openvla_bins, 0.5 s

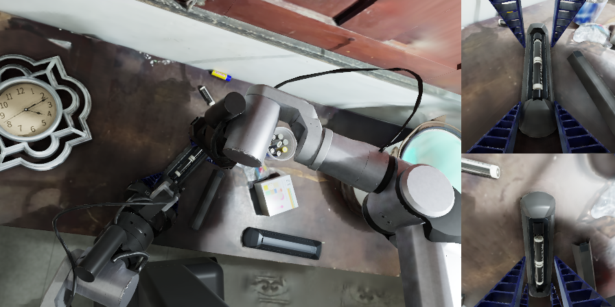R -66 -6 849, -34 9 94, 70 69 19, 44. L -140 66 850, 34 -54 77, 70 69 18, 50. Camera 866, 33 -9 -94

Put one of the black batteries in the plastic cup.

124 128 137 128 128 129 110 128 128 128 128 128 128 21
